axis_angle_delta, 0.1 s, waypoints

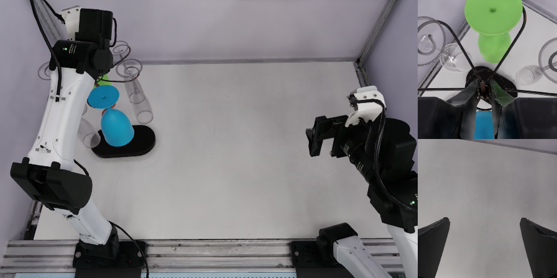R 214 -259 341, 93 19 -32, 20 -98 1, 90. L 398 327 348, 63 51 -58, 58 -81 -9, 13. Camera -184 2 958, 51 2 -86, 0 -100 -3

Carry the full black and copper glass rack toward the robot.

right position: 0.0 0.0 0.1; rotation: -0.13 0.85 0.52 0.5
left position: 0.6 0.6 5.0; rotation: 0.08 -0.98 0.20 10.6; gripper: 0.0
